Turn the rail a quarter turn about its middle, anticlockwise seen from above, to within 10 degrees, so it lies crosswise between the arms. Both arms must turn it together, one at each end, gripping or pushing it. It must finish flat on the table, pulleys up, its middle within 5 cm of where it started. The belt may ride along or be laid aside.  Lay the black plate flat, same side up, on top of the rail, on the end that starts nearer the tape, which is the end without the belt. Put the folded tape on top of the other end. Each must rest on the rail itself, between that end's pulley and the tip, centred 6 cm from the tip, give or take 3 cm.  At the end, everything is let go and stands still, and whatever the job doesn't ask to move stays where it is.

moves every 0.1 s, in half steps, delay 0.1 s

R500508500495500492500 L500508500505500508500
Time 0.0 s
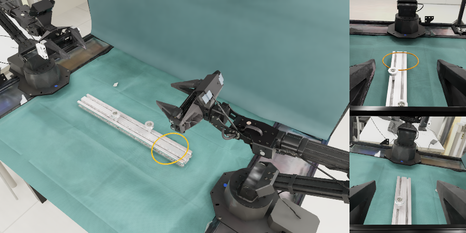C546 R492627391417503556555483582064 L423631442581507442442497419064

R500518502487502485500 L500516502511500515500
R502530504480504477500 L498524502516500523500
R502530506476506472500 L500526504520500527500
R499544508474506468500 L500538506522500530500
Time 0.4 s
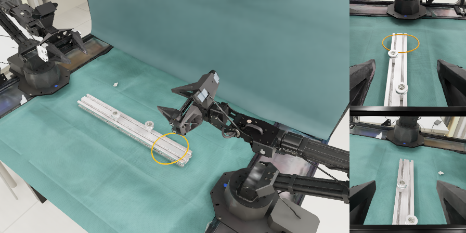C546 R492634392420521556554486583064 L422638442579525443442497418064

R499552510476506466500 L501546508524500532500
R499554510476504466500 L501552510524500532500
R499558508474504466500 L503554510522498532500
R499556508474504468500 L503554508522498532500
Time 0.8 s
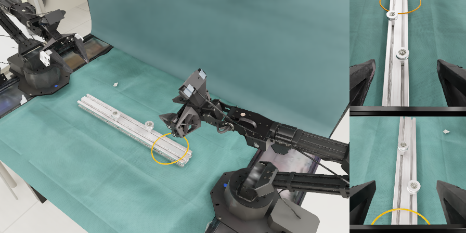C546 R493644393428544554555488583064 L420648443571546447442498419064

R499556510474504470500 L503554508524498532500
R501556510474504468500 L503552510524498532500
R499556510474504468500 L503552510524498532500
R499556510474504468500 L505552510524498532500
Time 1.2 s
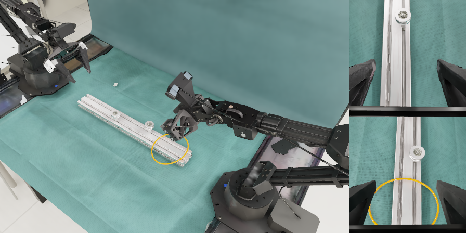C546 R494659394443569544555492583064 L419661445557571458441499419064

R499556510474504468500 L505554510524498532500
R499556510474504470500 L505552510522498530500
R499554510474502470500 L505552510522498532500
R499556510474502468500 L505552510522498532500
